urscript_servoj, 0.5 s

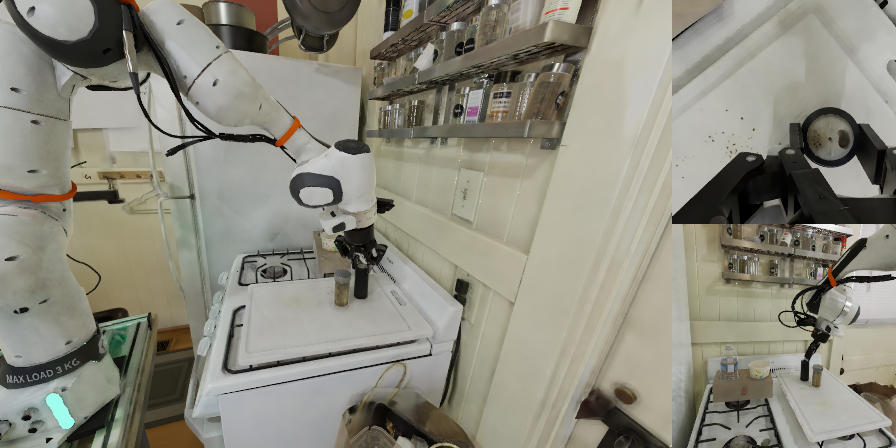R joints 11 13 -16 -123 35 146 110, 630 -28 138, 30 23 -93, 61 -79 0, 38. Camera 262 -551 470, 45 84 -32, 89 -46 5
servoj([0.1846, 0.2286, -0.2874, -2.1409, 0.6036, 2.5564, 1.9149])
rq_move(143)

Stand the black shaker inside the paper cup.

servoj([0.1950, 0.1266, -0.3098, -2.1075, 0.4770, 2.4451, 2.0341])
rq_move(254)
